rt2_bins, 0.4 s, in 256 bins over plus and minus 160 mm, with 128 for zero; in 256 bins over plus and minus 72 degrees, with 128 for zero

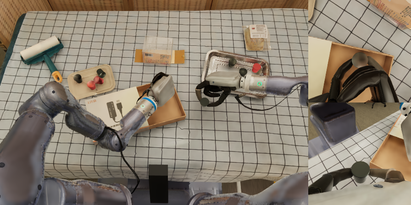R 349 -136 97, -65 49 -58, 60 80 0, 24, tips -1 97 112, -16 120 140, -25 79 102, -36 79 79, -53 78 71. L 429 41 51, 29 19 -94, 55 -83 1, 23, tips 32 94 112, 60 116 133, 54 77 86, 61 79 67, 72 81 52. Camera -3 -1 860, 41 4 -91, 7 -100 -2

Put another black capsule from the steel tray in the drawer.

0 128 128 128 128 128 128 255 128 128 128 128 128 128 128 128 128 128 128 128 128 128 128 128 128 114 127 128 128 159 128 128 128 128 128 128 128 128 128 128 128 128 128 128 128
